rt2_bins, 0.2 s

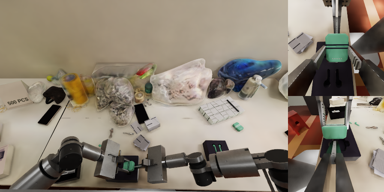R 278 51 100, 2 85 -53, 100 -3 -1, 0. L 280 98 115, -2 -64 -77, -100 3 0, 41. Base. Camera 81 -3 828, 68 2 -74, 1 -100 -2

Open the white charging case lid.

0 127 129 135 129 128 129 255 128 128 128 128 128 128 255 128 128 128
